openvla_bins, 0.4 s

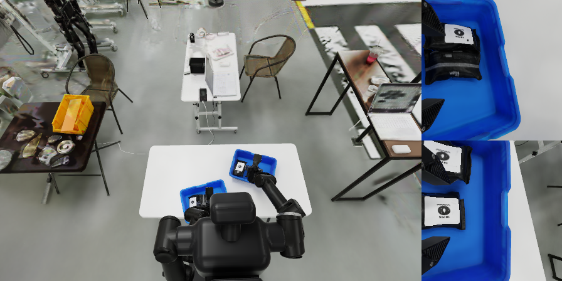R 310 201 1586, 20 -4 98, 95 25 -19, 74. L -27 401 1405, -12 8 99, 99 -1 12, 86. Camera 1540, -2 -54 -84

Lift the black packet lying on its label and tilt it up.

127 123 114 128 128 128 182 135 125 132 121 128 113 229
